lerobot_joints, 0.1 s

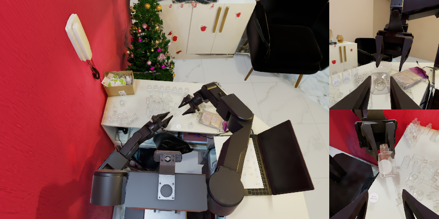R joints -75 22 90 -49 0 75 -51, 488 -81 153, -35 77 -54, 90 43 3, 49. L joints 16 -17 -36 87 25 -19 11, 453 -10 152, 61 -77 20, -79 -62 3, 27. Camera -93 6 1211, 48 1 -88, 4 -100 1
{"right_j1.pos": -75.0, "right_j2.pos": 22.0, "right_j3.pos": 90.4, "right_j4.pos": -48.5, "right_j5.pos": -0.2, "right_j6.pos": 74.7, "right_j7.pos": -50.9, "right_grip.pos": 49, "left_j1.pos": 15.9, "left_j2.pos": -17.3, "left_j3.pos": -35.8, "left_j4.pos": 86.9, "left_j5.pos": 24.9, "left_j6.pos": -19.1, "left_j7.pos": 10.7, "left_grip.pos": 27}

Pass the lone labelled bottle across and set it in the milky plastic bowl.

{"right_j1.pos": -77.7, "right_j2.pos": 19.6, "right_j3.pos": 96.2, "right_j4.pos": -46.6, "right_j5.pos": 3.2, "right_j6.pos": 73.1, "right_j7.pos": -57.9, "right_grip.pos": 50, "left_j1.pos": 17.6, "left_j2.pos": -17.3, "left_j3.pos": -36.9, "left_j4.pos": 84.2, "left_j5.pos": 23.5, "left_j6.pos": -21.1, "left_j7.pos": 13.6, "left_grip.pos": 23}
